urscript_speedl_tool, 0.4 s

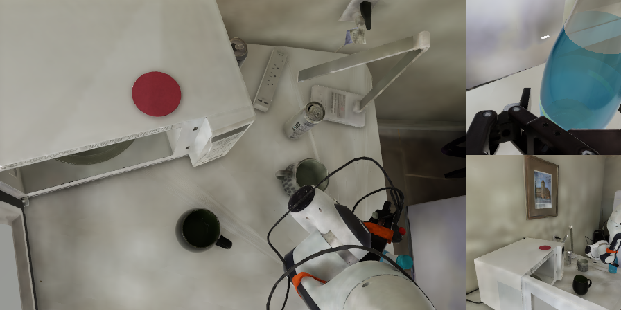R 574 898 -17, 77 51 -38, -44 0 -90, 88. Camera 982, 22 94 26, 97 -23 0

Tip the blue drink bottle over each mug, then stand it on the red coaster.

speedl(in_tool([-0.002, -0.001, 0.001, 0.01, -0.01, 0.00]), a=5)
rq_move(116)
